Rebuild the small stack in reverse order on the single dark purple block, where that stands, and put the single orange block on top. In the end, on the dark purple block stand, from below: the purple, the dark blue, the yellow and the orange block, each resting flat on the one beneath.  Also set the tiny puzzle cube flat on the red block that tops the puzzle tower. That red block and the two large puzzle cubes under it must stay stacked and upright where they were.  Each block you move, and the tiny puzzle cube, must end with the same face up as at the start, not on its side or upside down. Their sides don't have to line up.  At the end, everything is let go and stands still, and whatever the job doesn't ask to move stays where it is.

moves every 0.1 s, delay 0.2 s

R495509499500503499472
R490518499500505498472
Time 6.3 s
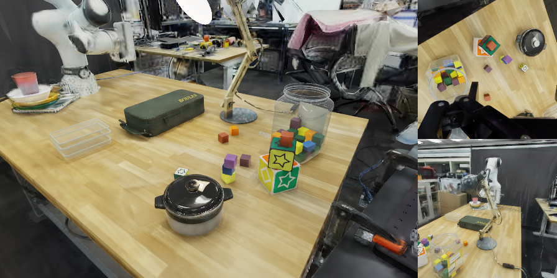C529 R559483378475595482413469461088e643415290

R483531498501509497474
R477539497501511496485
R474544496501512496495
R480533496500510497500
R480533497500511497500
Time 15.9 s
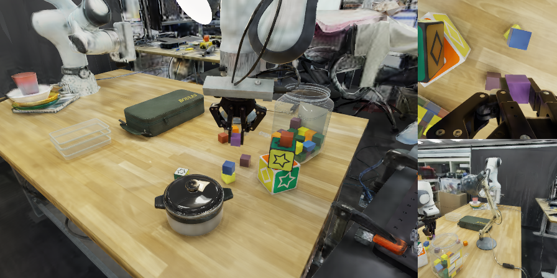C529 R519578388499600502402499521026e582425351

R513522507498491500490
R507522504499493500490
R503520503499494500490
R501513503499495500490
R499510503500496501490
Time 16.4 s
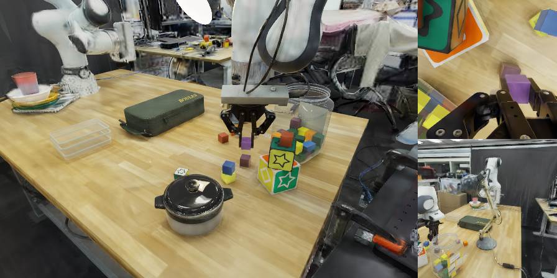C529 R524585391501600500401501512026e582428355

R499508502500496501490
R499509502500497500490
R500510501500497500490
R499510502
R499508501
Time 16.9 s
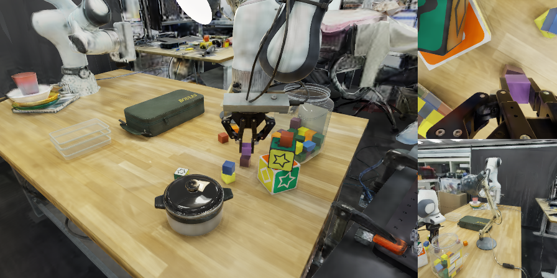C529 R524589392500600500401500511026e580430358

R499505501
R499502502
hold
hold
hold
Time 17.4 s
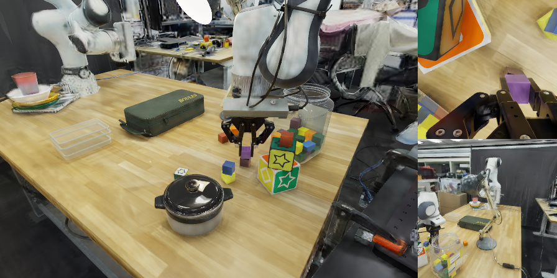C529 R524591392500600500401500510026e578432358

hold
hold
hold
hold
hold
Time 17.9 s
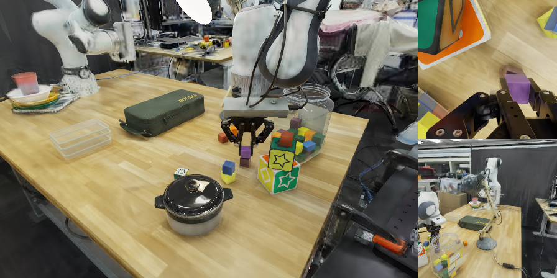C529 R524591392500600500400500509026e578432358

R501500499499500500534
R501501499499500500534
R501500499499500500534
R501500499499501500526
R500492499499501500516
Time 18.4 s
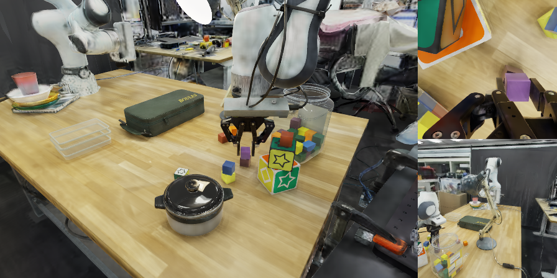C529 R524591392500600500400500508043e578432358

R500484499499501500506
R499466497500505500500
R499449496500509499500
R494442484500513499500
R491441472500516499500
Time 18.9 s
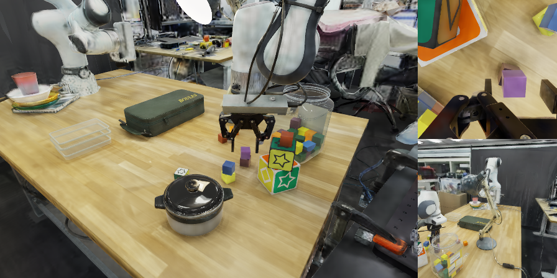C529 R523588393499600500401499511059e580430357

R487458460500517498500
R486476454500517498500
R487489458500515498500
R490503465499514498500
R495509475500513498500
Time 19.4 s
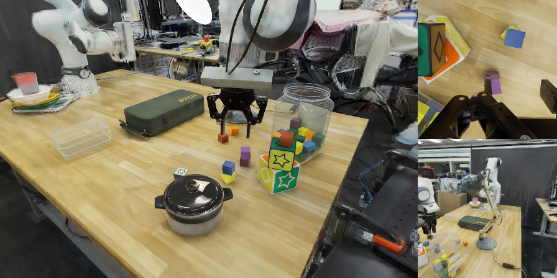C529 R514574383498600500404498528059e583422348

R497512483500511498500
R498514487500510499500
R496512490500508499500
R496511494501506500500
R496511497501505500500
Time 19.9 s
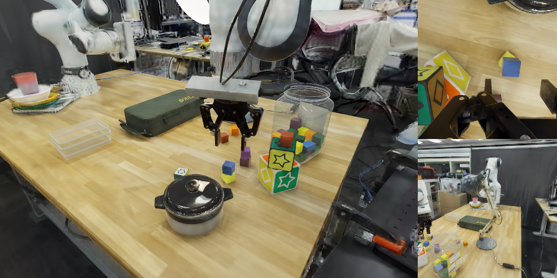C529 R512577376500600499408501538059e579423345

R496510499501504500500
R497511500501504500500
R497511501501504500500
R497509501501503500500
R496506500502503500500
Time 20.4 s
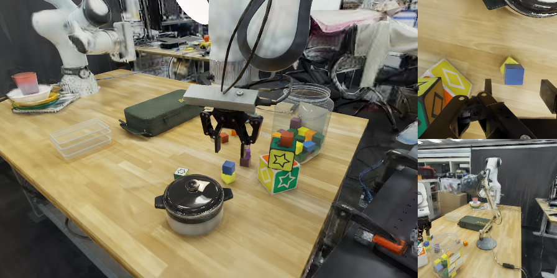C529 R512581375500600498409501541059e577425346

R496503500502502500500
R496501500
R497500500
R497500501
R498500501
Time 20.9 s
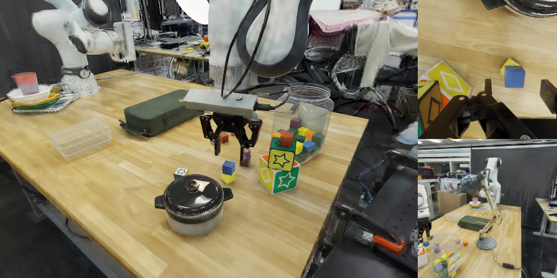C529 R512582375500600499409501541059e576426346

hold
hold
hold
hold
hold
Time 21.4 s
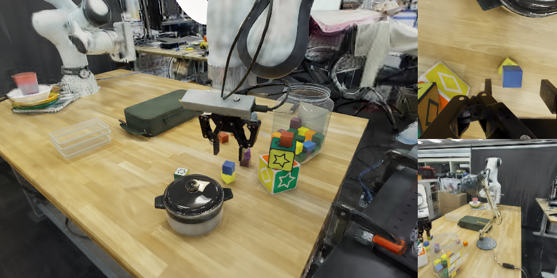C529 R511582375500600500410500543059e575427346

R500508500
R500514500
R500518500
R500518500499499500500
R499513500
R499510500
R499509501
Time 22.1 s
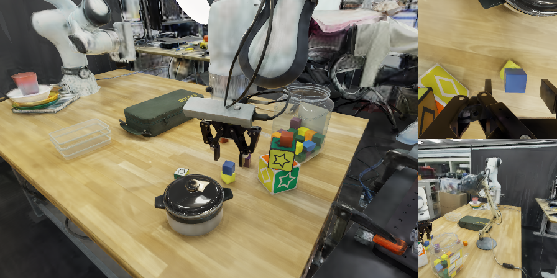C529 R511587375500600500409501542059e572429348

R499509501
R499510501
R499510500
R499507500
R499504500
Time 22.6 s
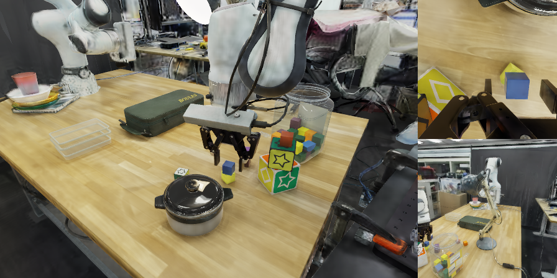C529 R511591375500600499409501542059e570432349

hold
hold
hold
hold
hold
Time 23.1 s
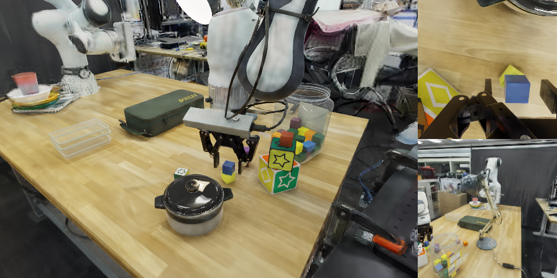C529 R511592375500600499409500542059e569433350

R501500500500500500460
R501500500500500500460
R501500500500500500460
R501500500500500500460
R501500499500500500464
R501500499500500500474
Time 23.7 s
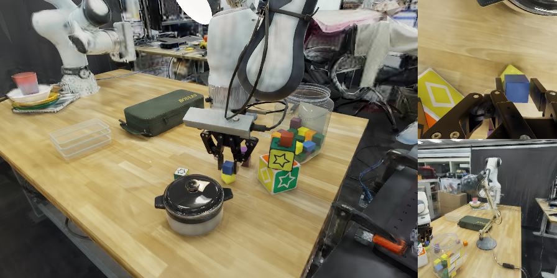C529 R511592375500600499409500542026e570433349

R501500499500500500474
R501500499500500500474
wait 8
R501492500
R501484500
R505469506500498500490
R509455511500497500490
R521449523500495500490
R532447533499495499490
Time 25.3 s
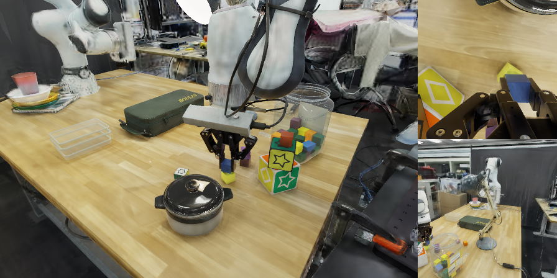C529 R510589376499600500409499541025e571431349

R537462537498495499490
R536478533498495499490
R528490523498496499490
R518503511498497499490
R510509504498497499490
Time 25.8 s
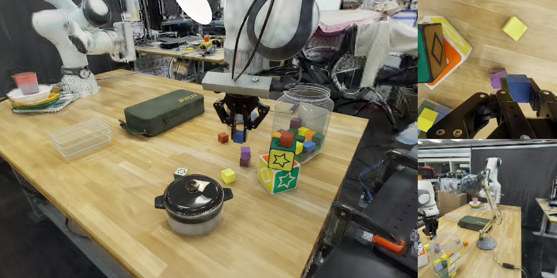C529 R520577390499600502407498537025e582424349

R505512502498498499490
R502512503
R500512505
R499511506
R497510506
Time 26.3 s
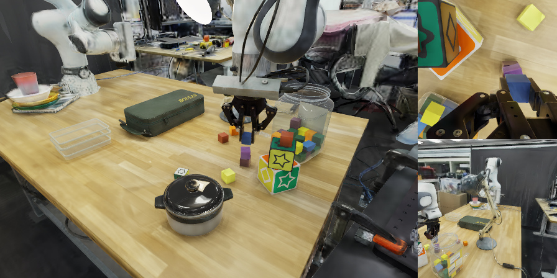C529 R525580391500600500407500536025e582425351

R496510506
R495510506
R495509506
R494506507
R494504507
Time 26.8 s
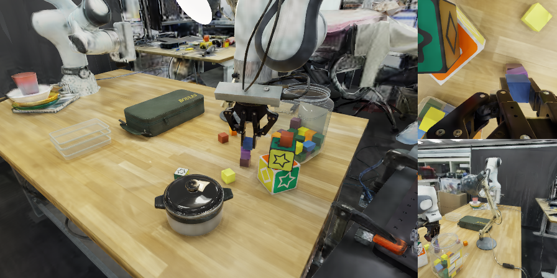C529 R525584390500600499407500536025e581426352

R494502507
R495501507
R495500507
R495500507
R496501506
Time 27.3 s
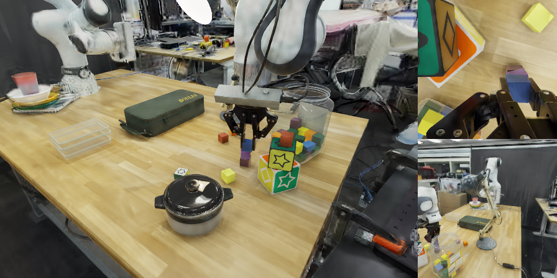C529 R525585391500600499407500536025e580427353

R498501504
R500501502
hold
hold
R502499499
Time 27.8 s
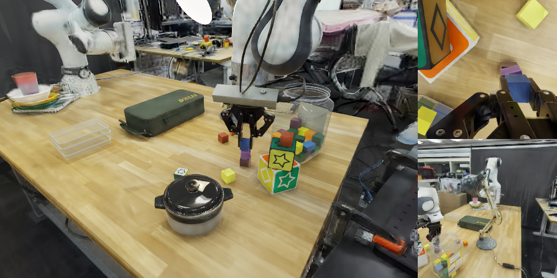C529 R523585392500600500406500534025e580428354

R502499499
hold
hold
hold
hold
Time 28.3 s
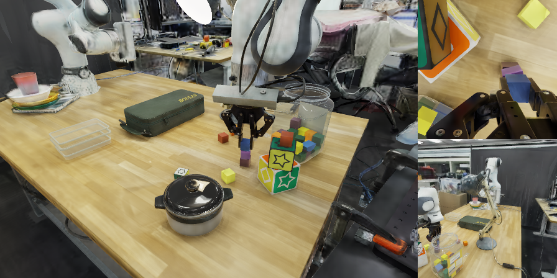C529 R524585392500600500406500534025e579428354

hold
R500498500500500500534
R500499500500500500534
R500499500500500500534
R500499500500500500525
R500490500500500500516
